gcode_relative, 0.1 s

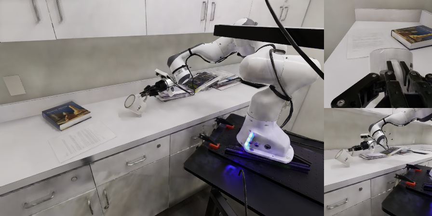R 652 64 140, 35 92 -20, 94 -35 0, 17. Camera -49 747 555, 55 -69 -47, -78 -62 0

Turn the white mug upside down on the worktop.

G91 G1 X-1.4 Y-4.4 Z-4.5 A0.2 B-0.1 C0.0 S0.0
